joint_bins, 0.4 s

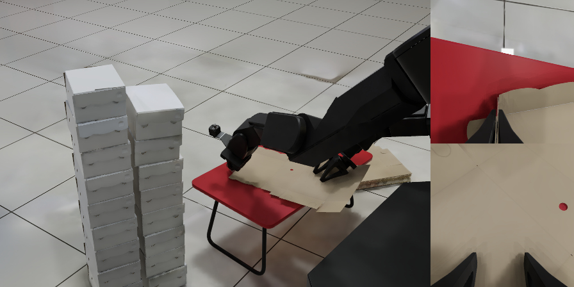R joints -9 23 23 -72 -9 43 21, 390 -136 14, 38 61 -69, 85 -52 1, 41. L joints 45 7 -41 27 49 23 -34, 597 15 30, 46 -16 -88, 8 -97 22, 2. Camera -272 1057 871, 58 -65 -49, -75 -66 -1

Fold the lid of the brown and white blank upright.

128 128 128 128 128 128 128 103 98 106 117 218 105 154 136 1
